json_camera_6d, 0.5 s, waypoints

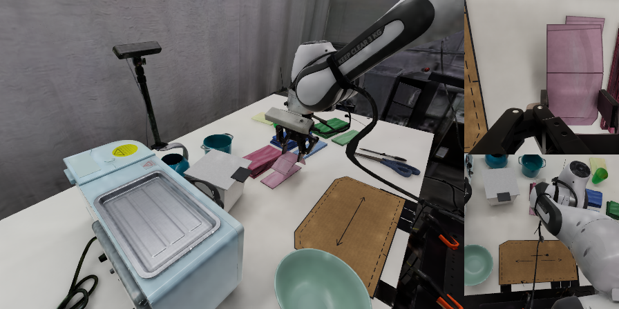R 198 3 764, -3 82 57, -73 -41 56, 55. Camera 523, 0 -84 -55
{"arm": {"position": [0.198, 0.003, 0.764], "rotation": [-0.688, 0.398, -0.607, -0.725, -0.406, 0.556], "gripper": 0.055}}

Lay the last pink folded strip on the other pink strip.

{"arm": {"position": [0.173, 0.061, 0.822], "rotation": [-0.730, 0.377, -0.569, -0.683, -0.397, 0.613], "gripper": 0.016}}
